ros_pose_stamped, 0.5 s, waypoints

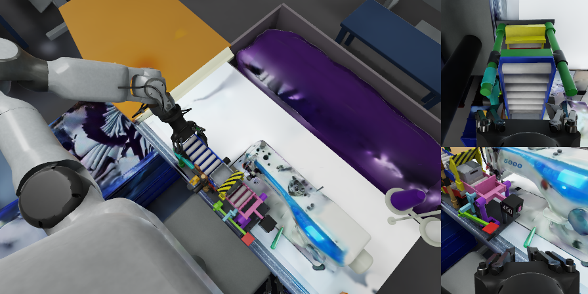R 203 -197 123, 55 51 -66, 68 -74 0, 23. L 302 247 161, 1 -60 -80, 100 2 -1, 75. Camera 137 -34 1086, 24 25 -94, 73 -69 0
right_pose: {position: {x: 0.2034, y: -0.1966, z: 0.1233}, orientation: {x: -0.849, y: -0.332, z: -0.383, w: 0.148}}
right_gripper: {position: 0.0226}
left_pose: {position: {x: 0.3024, y: 0.2465, z: 0.1608}, orientation: {x: 0.662, y: 0.679, z: -0.224, w: 0.225}}
left_gripper: {position: 0.0754}

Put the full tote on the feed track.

right_pose: {position: {x: 0.2032, y: -0.1968, z: 0.1233}, orientation: {x: -0.849, y: -0.332, z: -0.383, w: 0.148}}
right_gripper: {position: 0.0234}
left_pose: {position: {x: 0.3053, y: 0.2688, z: 0.1928}, orientation: {x: 0.661, y: 0.680, z: -0.220, w: 0.230}}
left_gripper: {position: 0.0750}
